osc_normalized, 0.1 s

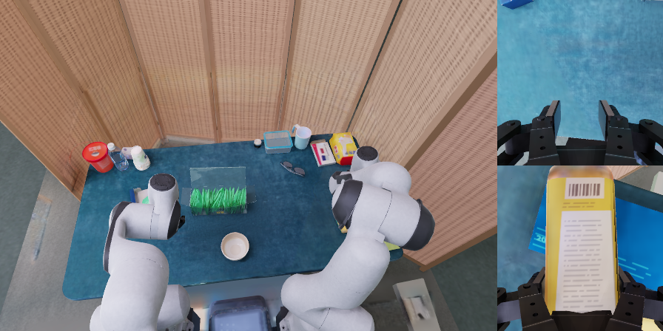R 516 -533 99, 11 -23 -97, -90 -43 0, 54. L 298 257 203, -2 18 -98, 10 -98 -18, 36. Camera -126 -22 1228, 57 -2 -82, -2 -100 2

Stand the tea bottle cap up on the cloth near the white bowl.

[-0.043, 0.086, 0.045, 0.079, 0.027, -0.017, 0.66, 0.000, 0.000, 0.000, 0.000, 0.000, 0.000, 0.16]
